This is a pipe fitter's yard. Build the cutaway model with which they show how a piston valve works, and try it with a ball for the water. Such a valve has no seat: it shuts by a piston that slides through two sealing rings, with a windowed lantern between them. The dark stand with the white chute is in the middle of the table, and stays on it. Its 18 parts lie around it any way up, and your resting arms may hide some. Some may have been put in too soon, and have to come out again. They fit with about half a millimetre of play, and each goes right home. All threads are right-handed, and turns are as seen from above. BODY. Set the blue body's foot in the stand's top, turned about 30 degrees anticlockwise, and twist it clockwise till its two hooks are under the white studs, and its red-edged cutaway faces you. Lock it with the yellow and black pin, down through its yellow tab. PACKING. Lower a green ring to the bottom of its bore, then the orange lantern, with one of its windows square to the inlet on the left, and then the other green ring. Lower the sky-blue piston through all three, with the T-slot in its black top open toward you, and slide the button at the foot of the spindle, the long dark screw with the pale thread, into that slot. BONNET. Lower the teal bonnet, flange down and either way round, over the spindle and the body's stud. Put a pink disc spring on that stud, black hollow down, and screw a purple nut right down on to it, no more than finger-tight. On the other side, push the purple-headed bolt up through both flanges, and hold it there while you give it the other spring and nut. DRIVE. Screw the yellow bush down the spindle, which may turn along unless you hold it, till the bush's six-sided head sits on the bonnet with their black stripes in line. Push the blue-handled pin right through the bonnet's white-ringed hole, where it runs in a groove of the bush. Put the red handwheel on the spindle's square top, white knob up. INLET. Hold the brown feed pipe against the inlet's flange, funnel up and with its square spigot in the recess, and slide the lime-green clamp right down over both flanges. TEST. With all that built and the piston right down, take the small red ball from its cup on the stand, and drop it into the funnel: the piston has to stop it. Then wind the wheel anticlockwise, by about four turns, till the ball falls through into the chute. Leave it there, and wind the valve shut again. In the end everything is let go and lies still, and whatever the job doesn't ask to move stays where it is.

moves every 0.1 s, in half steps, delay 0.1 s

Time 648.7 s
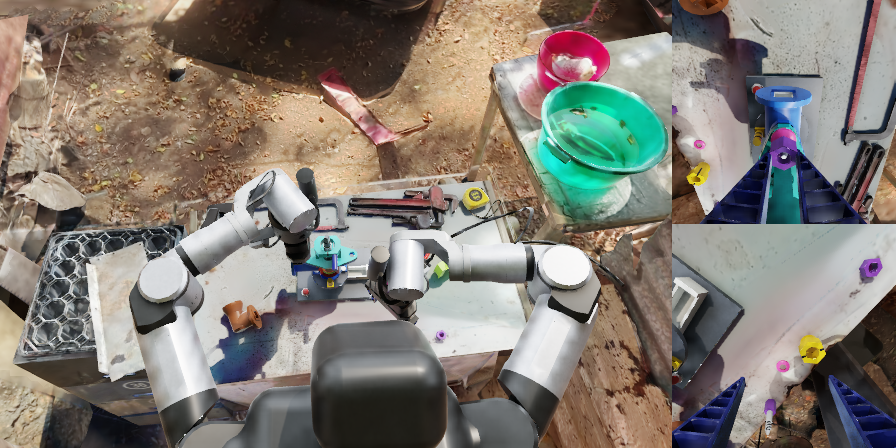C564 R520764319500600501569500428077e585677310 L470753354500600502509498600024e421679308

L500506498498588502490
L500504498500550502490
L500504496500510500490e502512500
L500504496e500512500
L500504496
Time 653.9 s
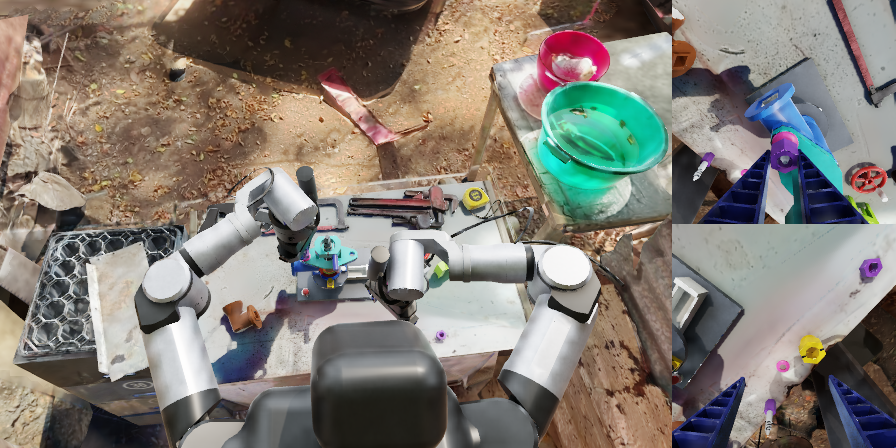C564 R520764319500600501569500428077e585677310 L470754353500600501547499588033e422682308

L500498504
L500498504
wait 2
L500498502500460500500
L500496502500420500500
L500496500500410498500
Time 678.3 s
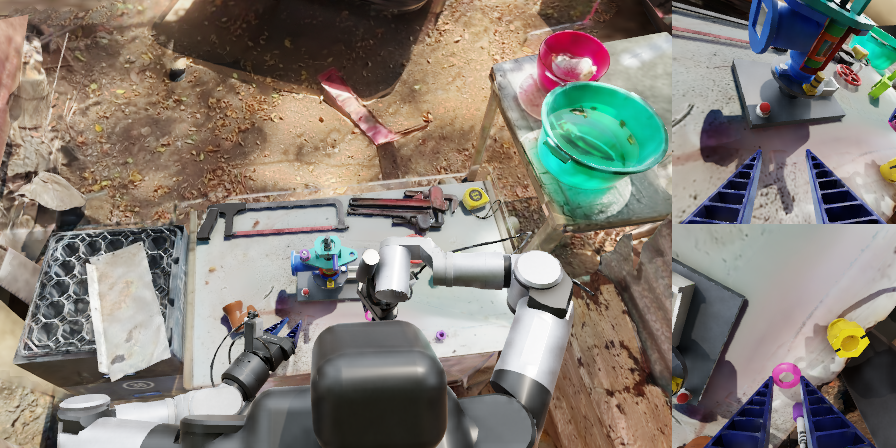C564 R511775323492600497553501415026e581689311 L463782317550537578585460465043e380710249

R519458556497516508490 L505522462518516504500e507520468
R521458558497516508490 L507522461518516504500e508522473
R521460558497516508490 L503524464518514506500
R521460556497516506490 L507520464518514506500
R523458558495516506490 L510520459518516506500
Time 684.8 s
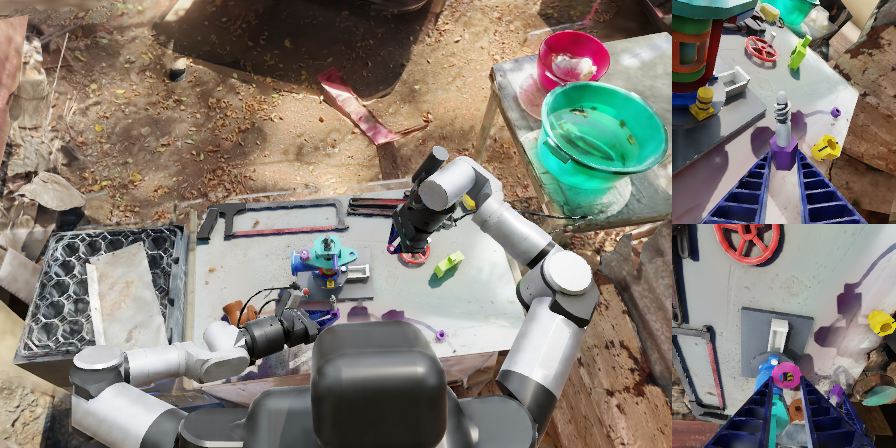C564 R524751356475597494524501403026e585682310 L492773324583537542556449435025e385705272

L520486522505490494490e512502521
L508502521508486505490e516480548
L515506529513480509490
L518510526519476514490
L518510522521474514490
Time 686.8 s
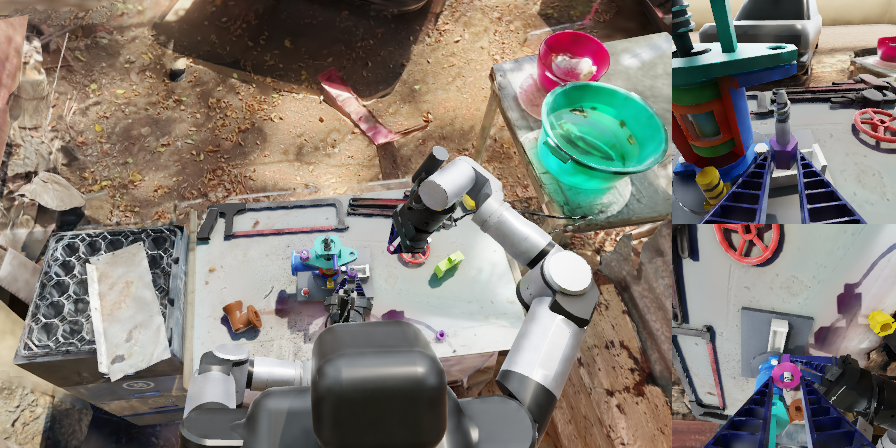C564 R524751356475597494524501403026e585682310 L501779351510517598600500490025e434740278

L501500510500490500490
L501502510500490502490
L503500510500490502490
L501500510500492500490
L499498506
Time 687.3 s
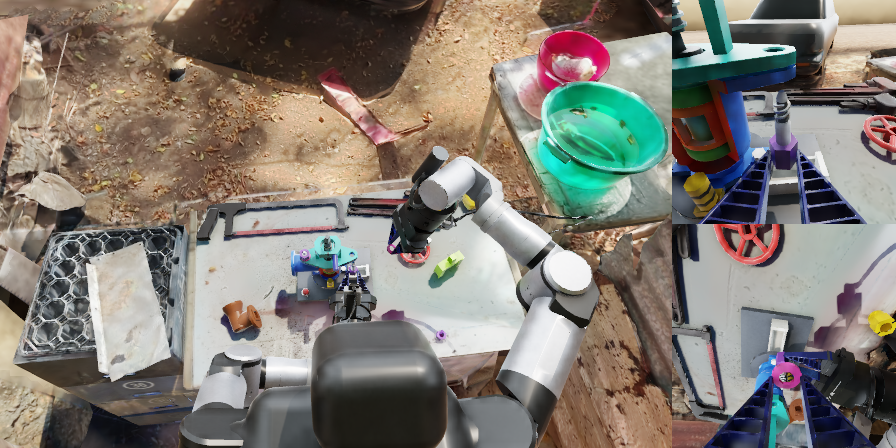C564 R524751356475597494524501403026e585682310 L502779353502518598600500498025e439741277

hold
hold
hold
L497496506
L497496510
L497496508
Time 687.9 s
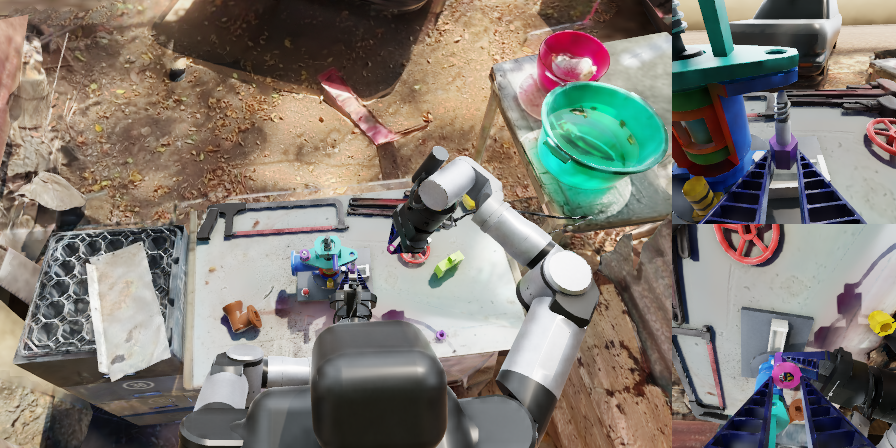C564 R524751356475597494524501403026e585682310 L501779354501518598600500499025e440741278

L497496508
L497496510
L497494510
L500494504
L502494502
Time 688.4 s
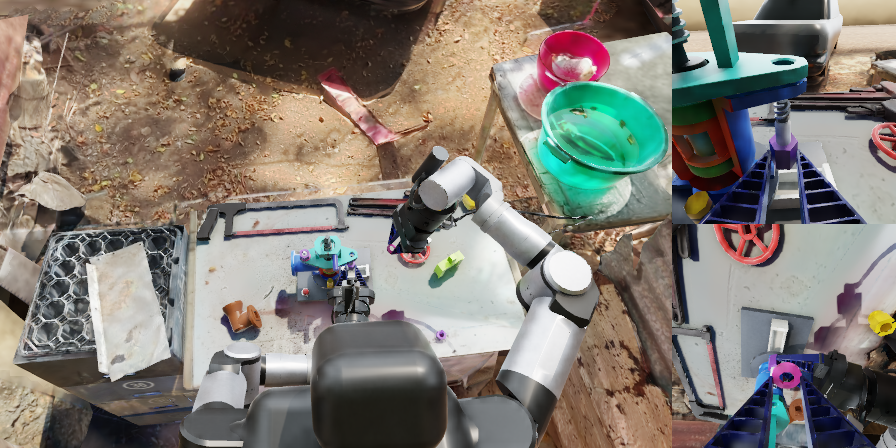C564 R524751356475597494524501403026e585682310 L500778356501518598600500499025e439740279

L502492500
L500488500
L500488500
L502488500
L500486500
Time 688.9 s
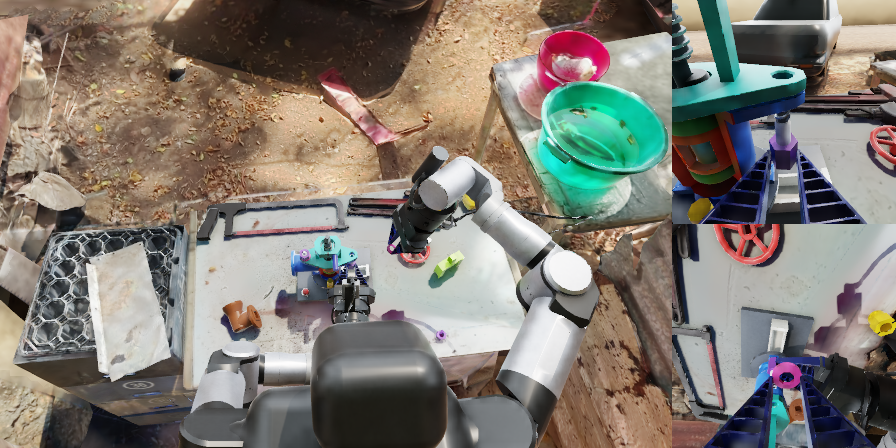C564 R524751356475597494524501403026e585682310 L500776356501518598600500499025e438740279

L500486500
L500486500
L500486500
L500488500
L500486500
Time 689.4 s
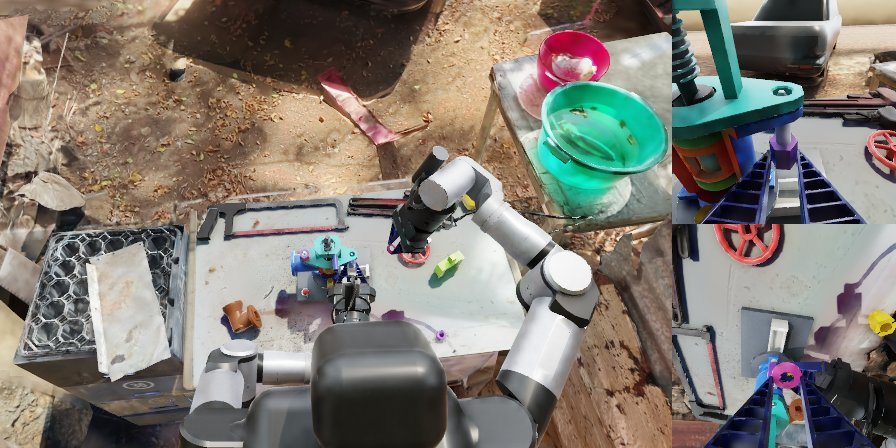C564 R524751356475597494524501403026e585682310 L500773356501518598600500499025e438739280

L500486500
L500486500
L500488500
L500486500
L500486500
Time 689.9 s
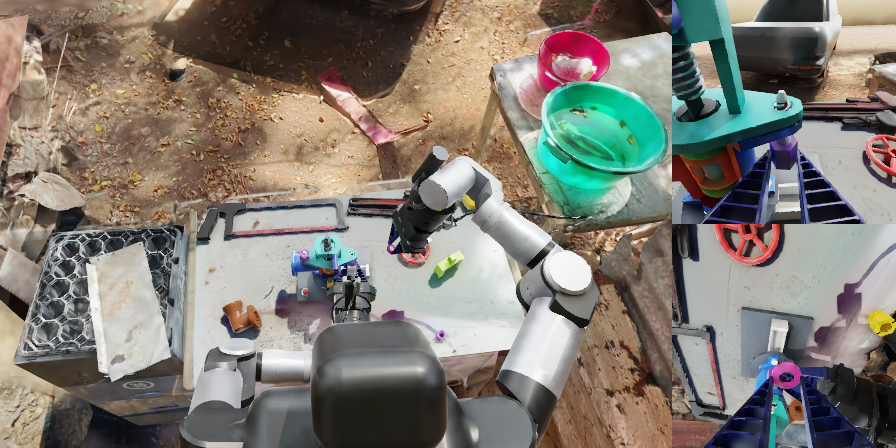C564 R524751356475597494524501403026e585682310 L500770356501518598600500499025e437739281

L500486500
L500488500
L500488500
L500486500
L500486500
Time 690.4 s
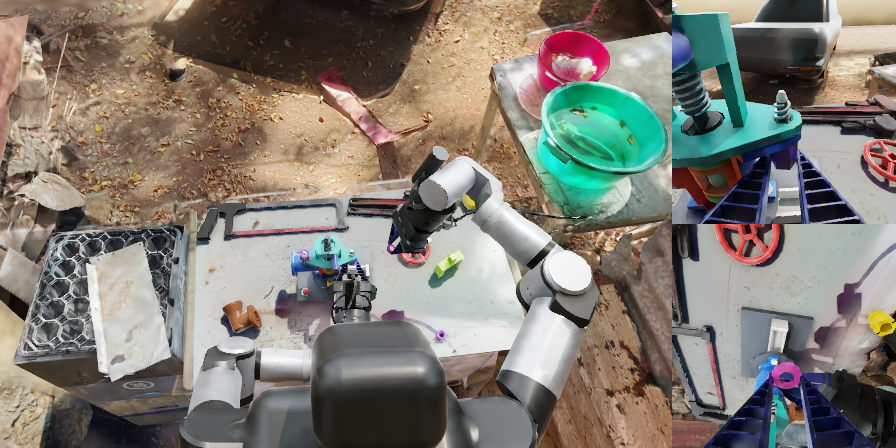C564 R524751356475597494524501403026e585682310 L500767355501518598600500499025e437738281

L500488500
L498492500
L500496500
L500496500
L500496500
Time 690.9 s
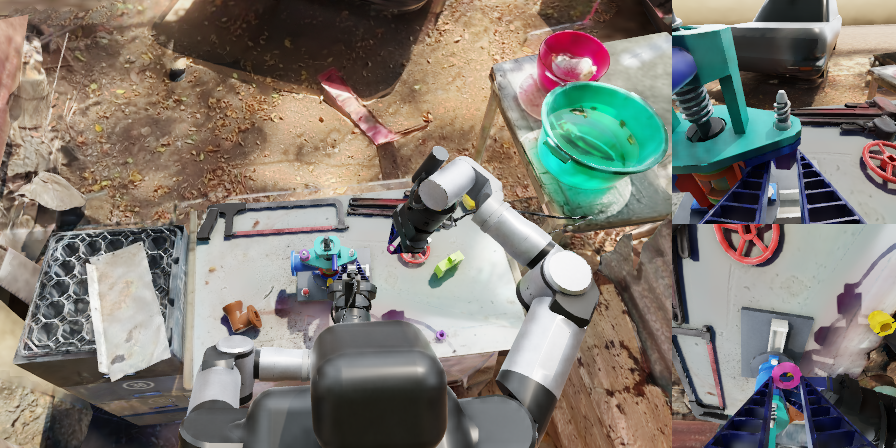C564 R524751356475597494524501403026e583681311 L500766355501518598600500499025e436738282

L500496500
L500496500
hold
L500500500
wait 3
R486484501501500494490
R470468499503498486490
R448466501508494483490
R438476499508494481490
R444482497506496482490
R450488502505496484490
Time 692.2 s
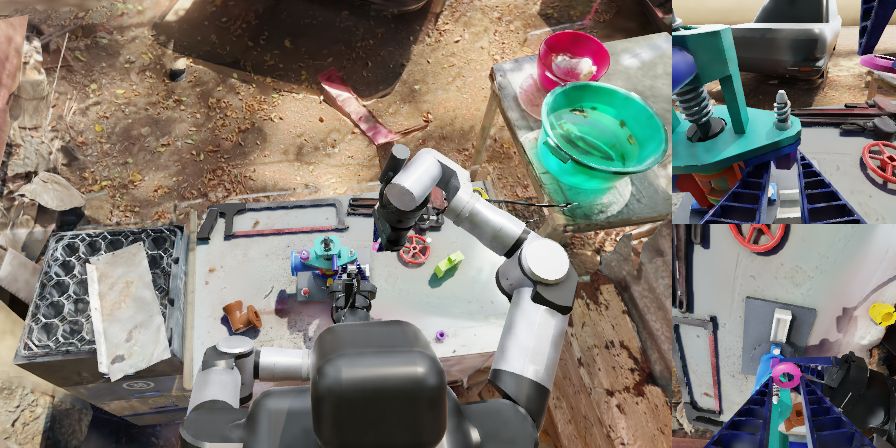C564 R511745355489599498527501404026e571677315 L500766355501518598600500499025e436738282

R456496502505496484490
R460500500503496486490
R470500501503498490490
R476500502503500492490
R486498501
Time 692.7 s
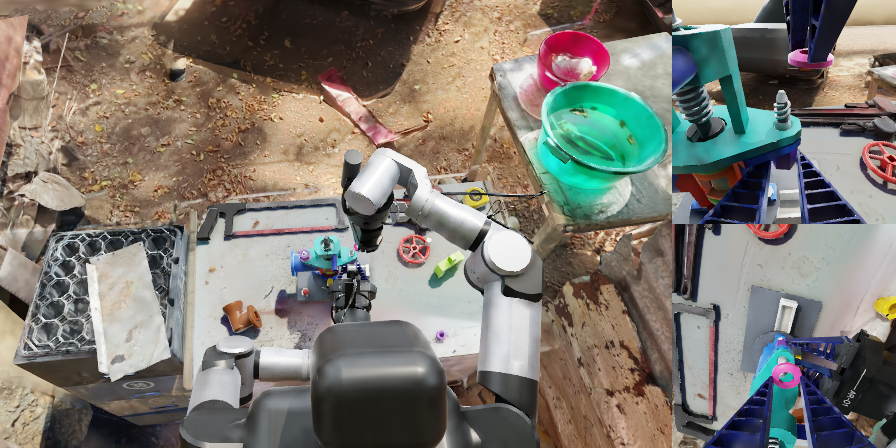C564 R502745355499600500529501404026e558675317 L500766355501518598600500499025e436738282

R492504501
R496510504502500496490
R494512501
R494510501
R494510501
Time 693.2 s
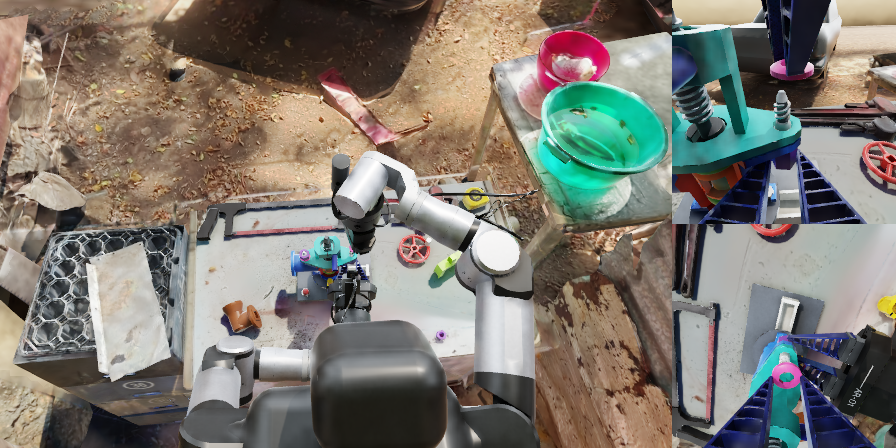C564 R500746355501600501530501405026e555676317 L500766355501518598600500499025e436738282

R494510501500500498490
R496510502
R498506502
hold
hold
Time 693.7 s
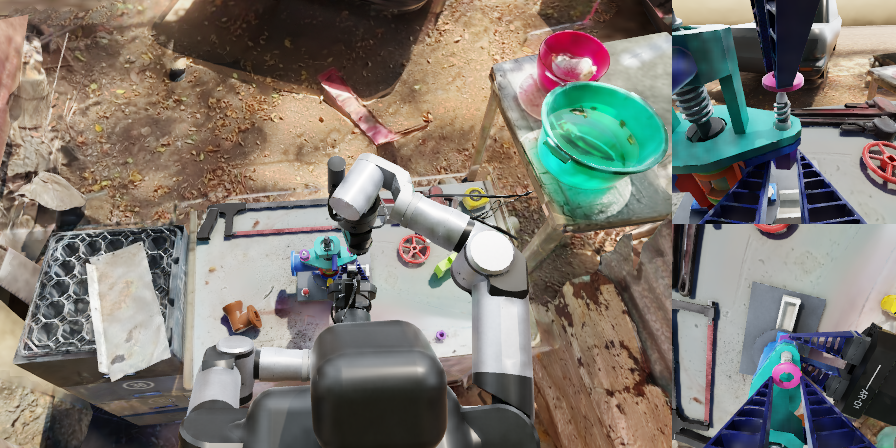C564 R499748355502600501530501405026e553676318 L500766355501518598600500499025e436738282

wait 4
R500502500502500500490
R498504498502500504490
R498506496
R500506498
R498506500
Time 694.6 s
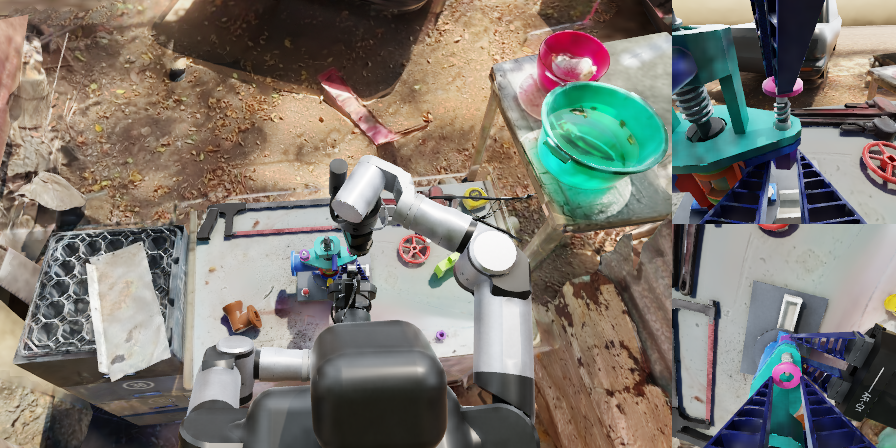C564 R499749355500600502530502405026e554677318 L500766355501518598600500499025e436738282

R500510500
R500512500
R500508498
R498508498
R500512498
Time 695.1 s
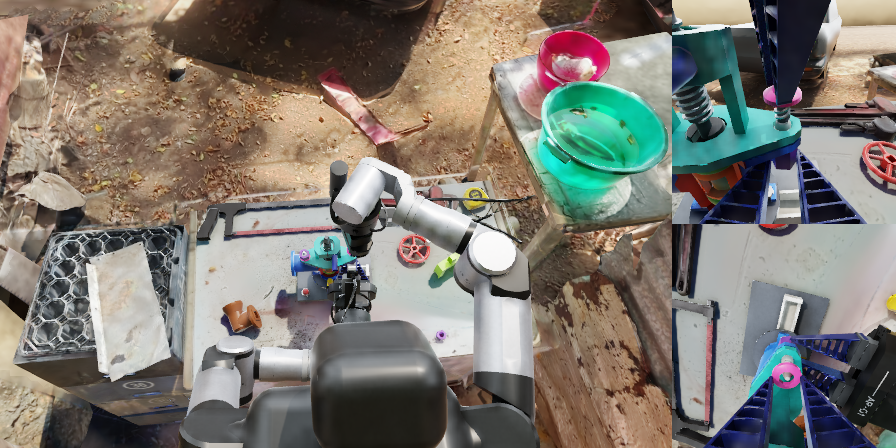C564 R498751355500600502530502405026e555678318 L500766355501518598600500499025e436738282

R500514498
R500512500
R500512500
R500514500
R500508500
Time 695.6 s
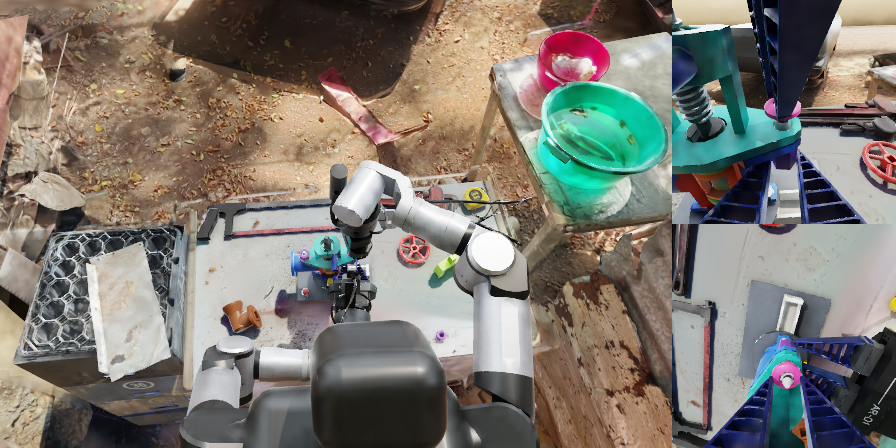C564 R498754355500600502530502405026e555679318 L500766355501518598600500499025e436738282

R500508500
R500510500
R500514500
R500508500
hold
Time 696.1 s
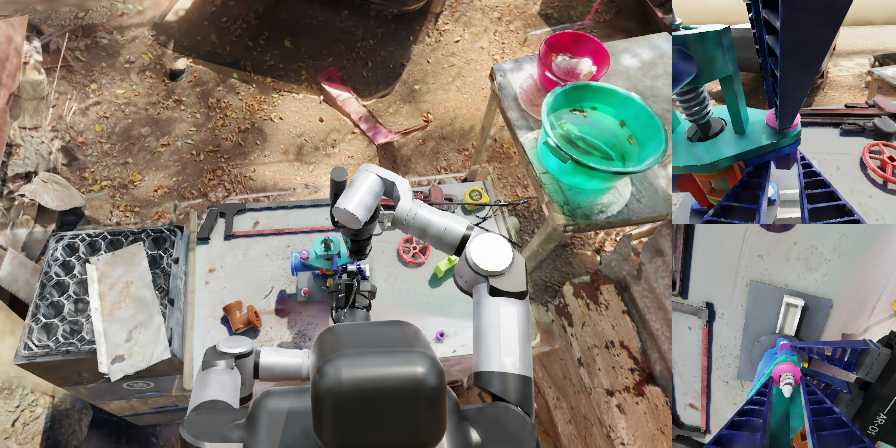C564 R499756355500600502530502405026e555680318 L500766355501518598600500499025e436738282

hold
hold
R500500498502500500514
R500500498500500500506
hold
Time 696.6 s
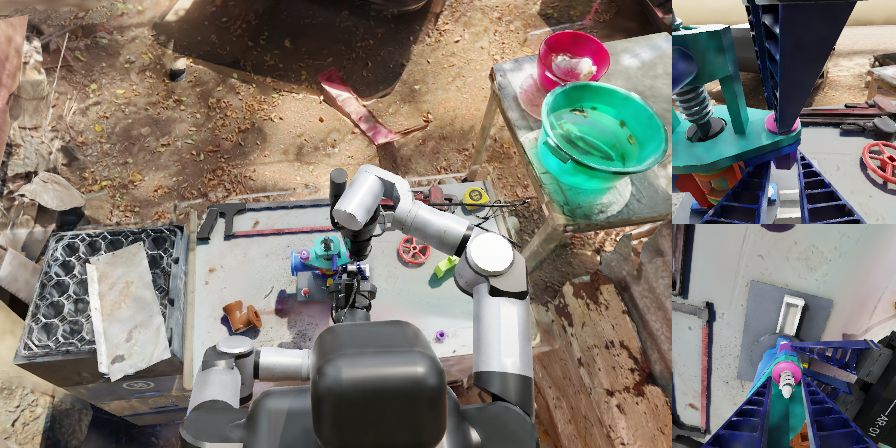C564 R498756355500600503530503405034e555680318 L500766355501518598600500499025e436738282

hold
hold
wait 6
R500476500500500500508
R500450500500500500508
R525440516502492500505
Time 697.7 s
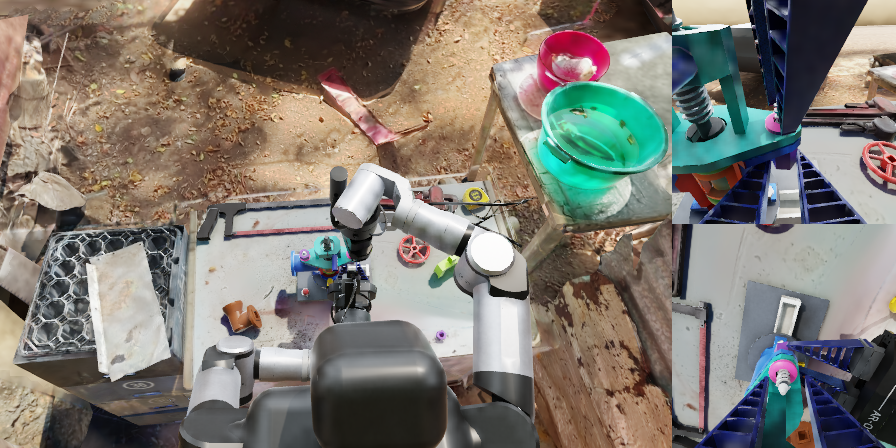C564 R499752354501600502530501405039e556679317 L500766355501518598600500499025e436738282

R554446525502484500500
R570470530502484500500
R566490528500482500500
R568502526498482500500
R543500518500490500500
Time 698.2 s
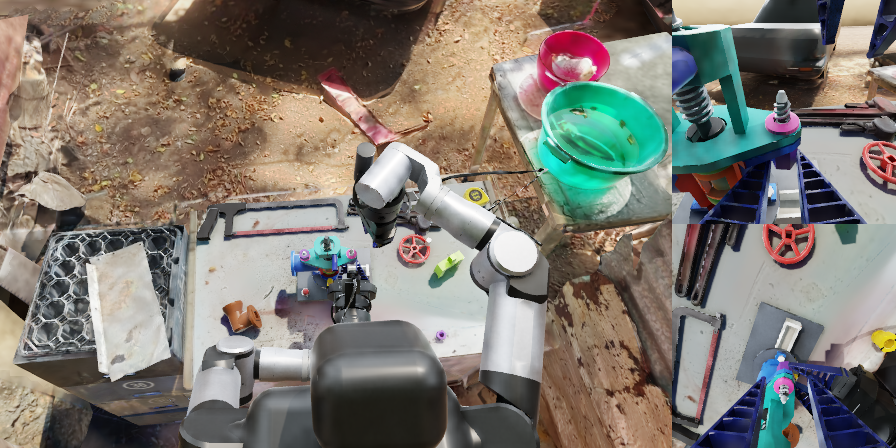C564 R514745361500600502546502411039e564675316 L500766355501518598600500499025e436738282

R544506506500490500500
R558512501500480500500
R572516502500478500500
R556524483500478500500
R545534464500478500500
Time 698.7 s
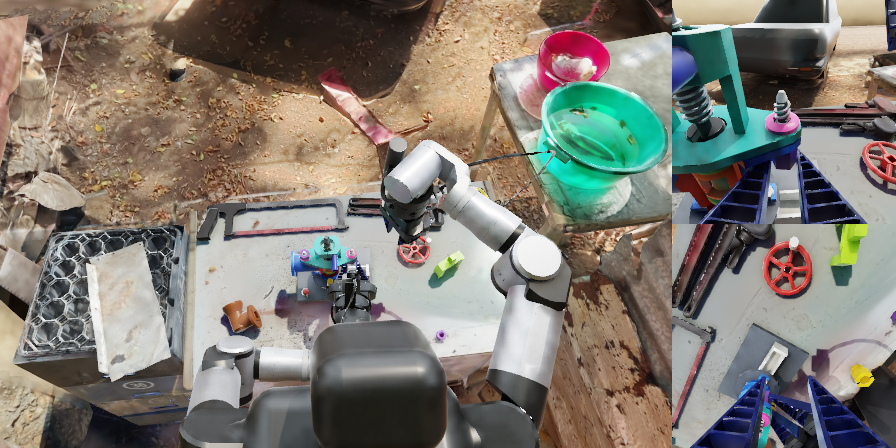C564 R528748360500600502559502419039e574676314 L500766355501518598600500499025e436738282

R542538454498476500500
R539538449498478500500
R533540447500480500500
R533540447500480500500
R521524468500488500500
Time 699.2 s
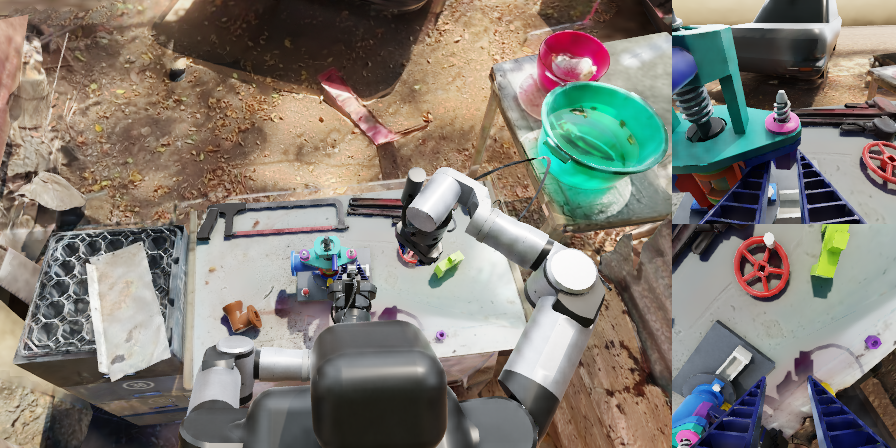C564 R538757348500600501574501432039e588679308 L500766355501518598600500499025e436738282

R519524468500488500500
R526532456500484500500
R535542443498480498500
R519526466500488500500
R519524466500488500500
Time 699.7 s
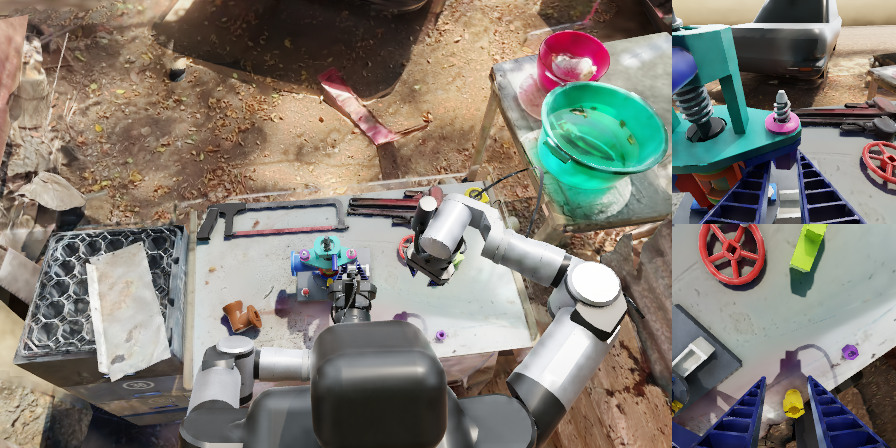C564 R543764338500600501581501442039e596680302 L500766355501518598600500499025e436738282

R528530458500482500500
R533540445498480500500
R519526466498490500500
R519526464498488500500e520514478
R526532456500482500500
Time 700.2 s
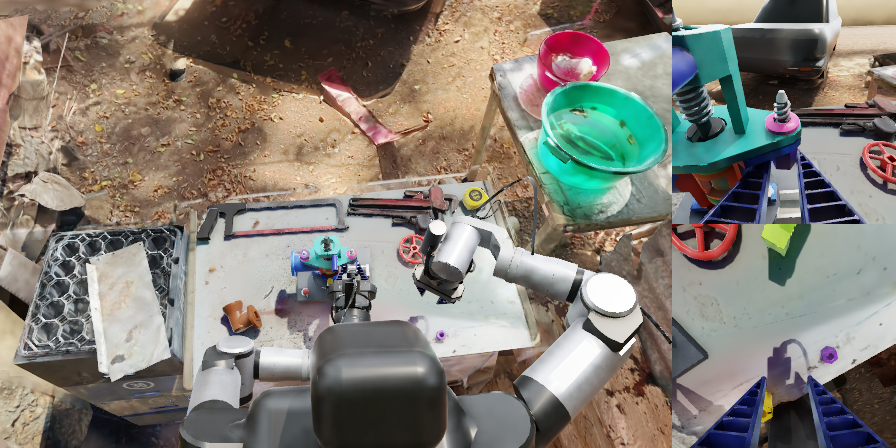C564 R549771328500600501588501453039e602682296 L500766355501518598600500499025e436738282

R533540443500482500500
R519524466500488500500
R519522466498488500500
R521526466500486500500
R524530460498488500500
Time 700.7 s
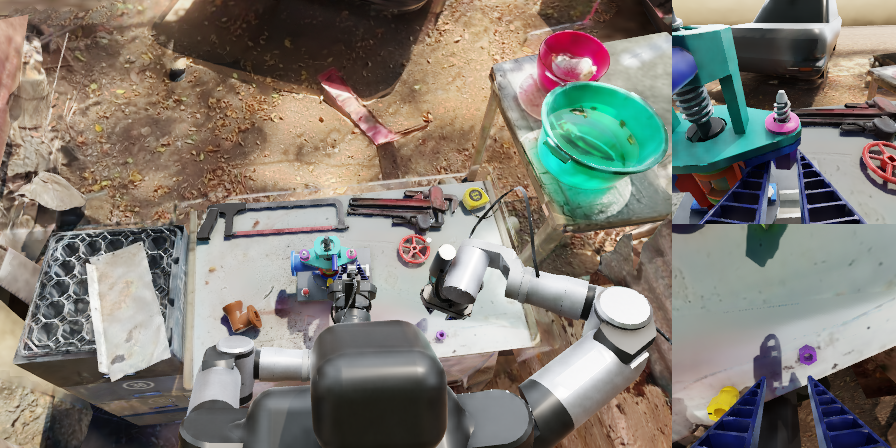C564 R556779318500600501594500465039e607683290 L500766355501518598600500499025e436738282

R517524467500490500500
R514516477500492500500
R507518485
R505520494
R503518494
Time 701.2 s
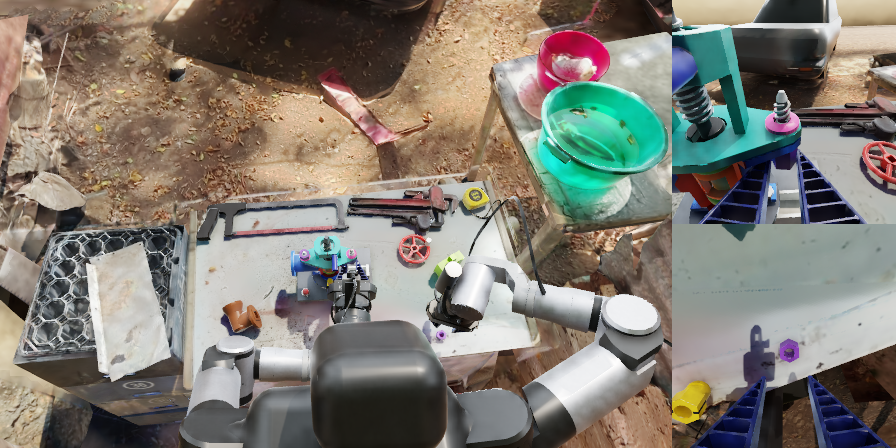C564 R559784313500600500596500471039e610683287 L500766355501518598600500499025e436738282

R502514498500498500500
R502514498
R502514498
R500514496
R500512498
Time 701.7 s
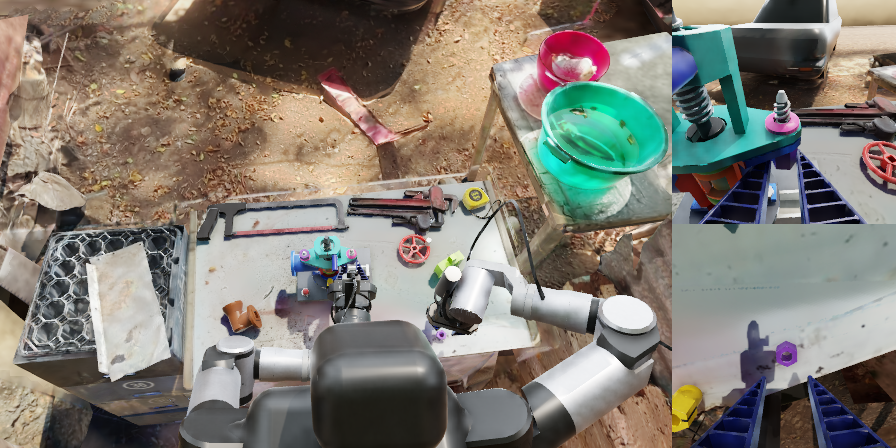C564 R559787312500600500596500471039e610685287 L500766355501518598600500499025e436738282

R502508498
R502504500
hold
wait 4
R500516502500496500500
R500530502500494500500
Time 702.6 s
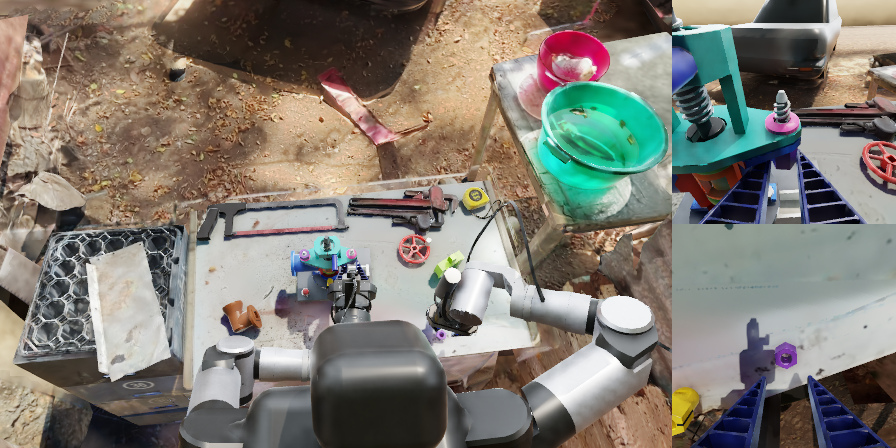C564 R559789312500600501596500473039e609686287 L500766355501518598600500499025e436738282

R500532498498496500500
R500516498
R500512500
R500516500
R500516498
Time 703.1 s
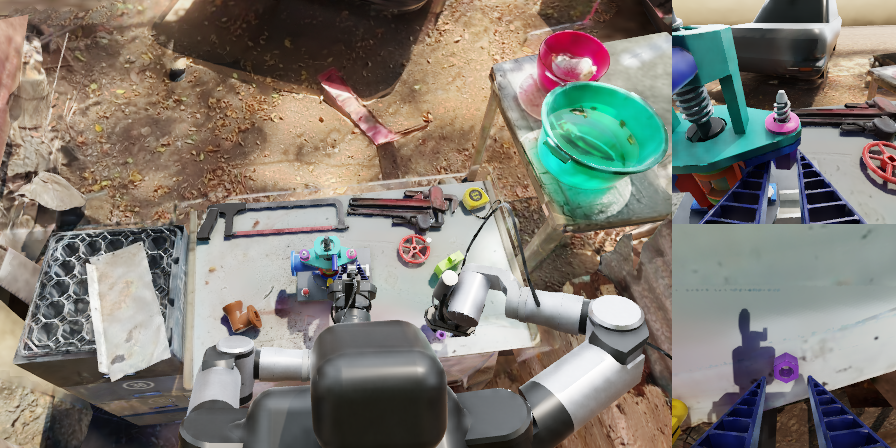C564 R559794312500600500597500474039e608689288 L500766355501518598600500499025e436738282

R500512500
R498512500
R498512500
R498512498
R500510500
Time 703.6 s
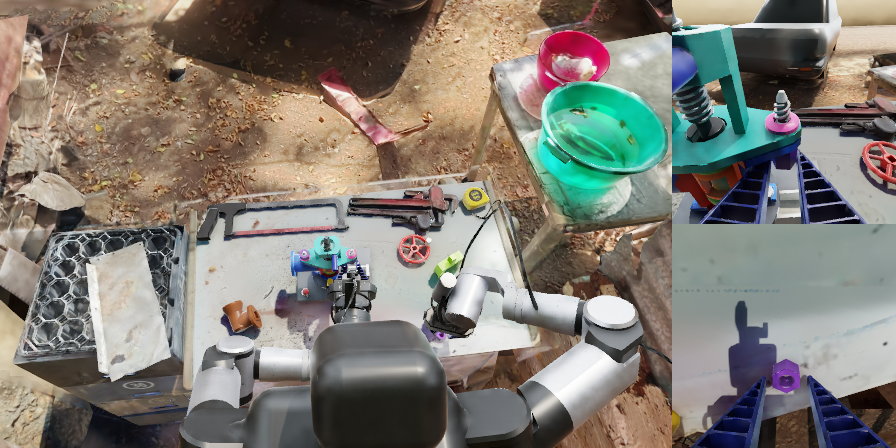C564 R559797312500600500597500474039e608691289 L500766355501518598600500499025e436738282

R500504500
hold
hold
hold
R498500500500498500471
R498500500500498500471
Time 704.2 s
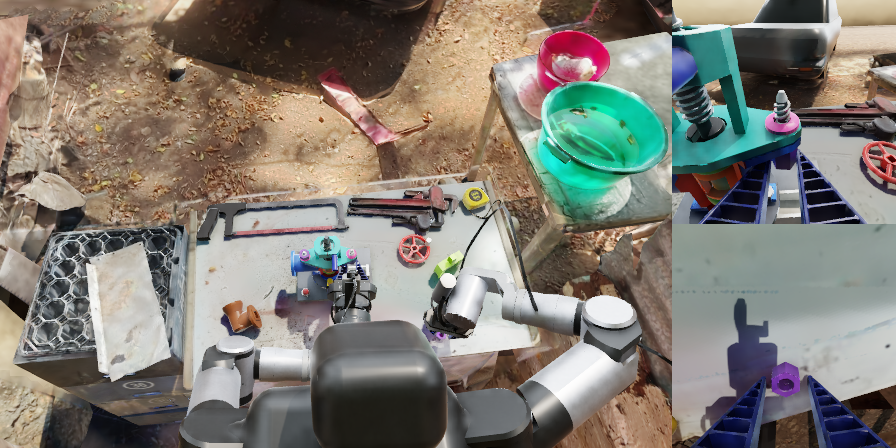C564 R559798312500600500597500475028e608692289 L500766355501518598600500499025e436738282

R500500500500500500483
R500500500500500500488
R500500500500500500488
R500500500500500500488
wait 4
R500476500
R500450500
R491420509502504500490
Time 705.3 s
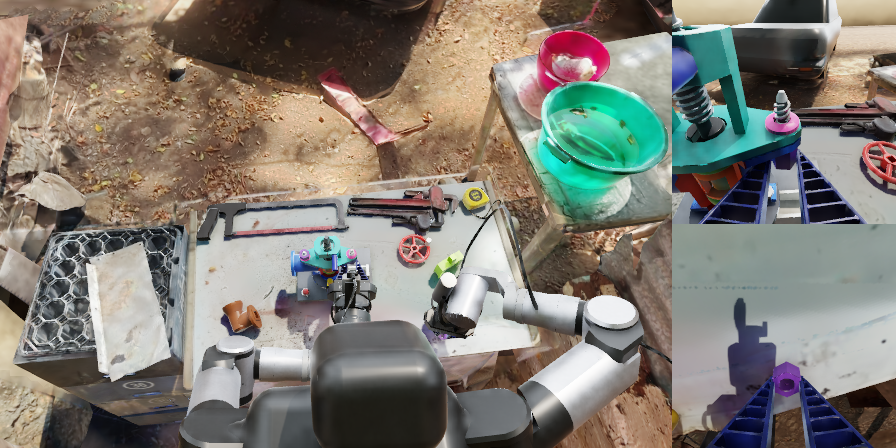C564 R560793311500600499597500475023e608689288 L500766355501518598600500499025e436738282

R485402513502508500490
R476394520504512500490
R474394522502516500490
R472394524502516502490
R474394526504518500490e493474505
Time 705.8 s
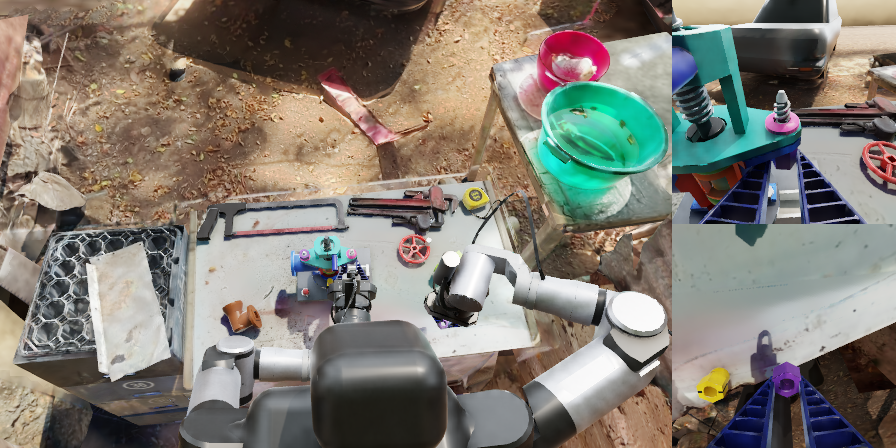C564 R554767315500600499593500462023e608678289 L500766355501518598600500499025e436738282

R474394526504518500490e491478511
R470394523502516502490
R472392526502516500490
R472394526502518500490
R461402533502518500490
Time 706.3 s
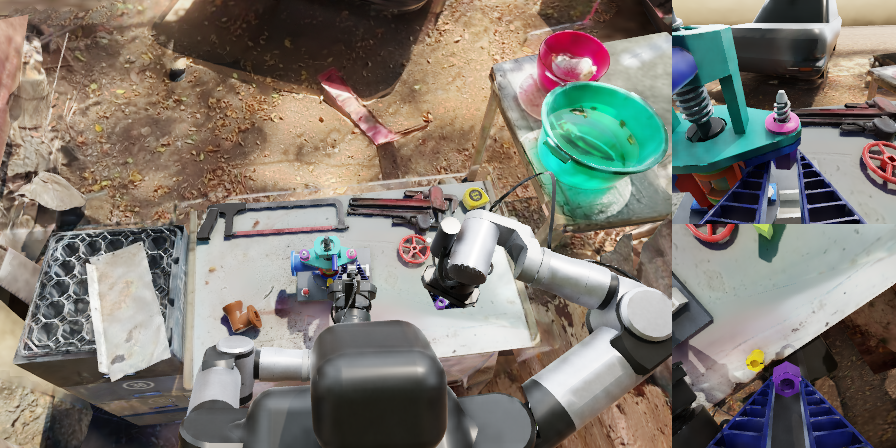C564 R548740320500600499585499447024e604671293 L500766355501518598600500499025e436738282

R450408538502520500490
R442440543502518500490
R442470545502514500490
R444484541500512500490e447480535
R442490541502512500490e447476531
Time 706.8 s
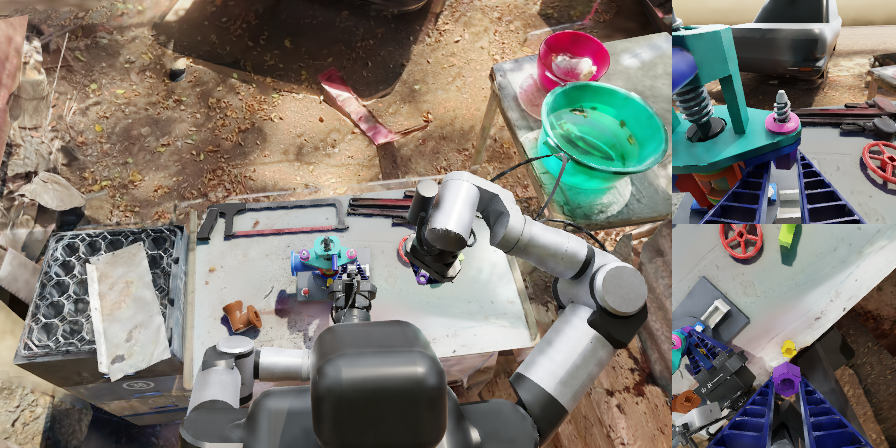C564 R534727330500600500576499435024e591667304 L500766355501518598600500499025e436738282

R442496543502514500490
R442500543500512500490
R465500527500508500490
R465506527500508500490
R453512536500512500490e448486518
